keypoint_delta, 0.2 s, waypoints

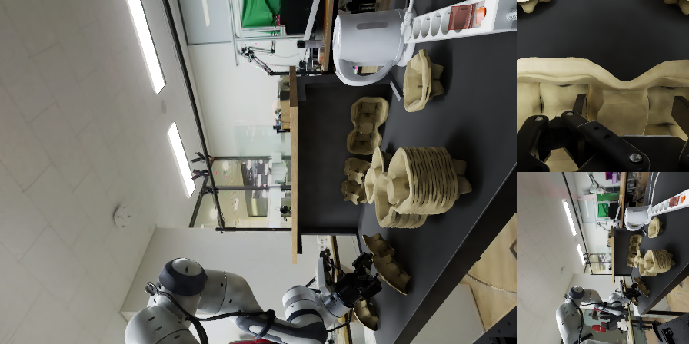R 900 254 133, -38 62 -69, -89 -4 45, 84. Camera 298, 99 -11 -13, 11 99 0

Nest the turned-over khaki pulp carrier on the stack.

R505508503470498517543505479
